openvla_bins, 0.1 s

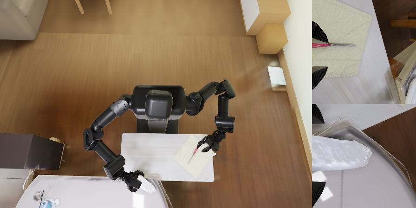R -110 578 1326, 50 53 69, -47 83 -29, 94. L 347 351 1420, -54 63 57, -78 -62 -6, 42. Camera 1595, 0 -33 -94

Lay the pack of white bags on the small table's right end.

127 129 130 128 128 128 254 128 128 128 128 128 128 115
